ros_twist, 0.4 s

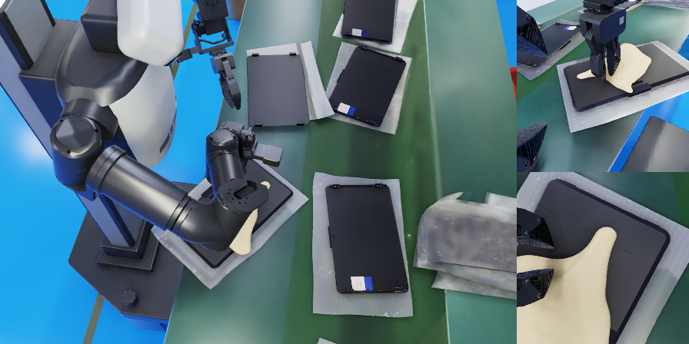R 246 24 43, 2 0 -100, -13 -99 0, 26. L 210 208 172, 35 -61 -71, -35 61 -71, 80. Camera 404 -660 1242, -7 52 -85, 99 14 0

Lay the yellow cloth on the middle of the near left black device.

right_twist: {linear: {x: 0.005, y: -0.007, z: 0.033}, angular: {x: 0.00, y: 0.00, z: 0.02}}
right_gripper: {position: 0.036}
left_twist: {linear: {x: 0.000, y: 0.000, z: 0.000}, angular: {x: 0.00, y: 0.00, z: 0.00}}
left_gripper: {position: 0.080}
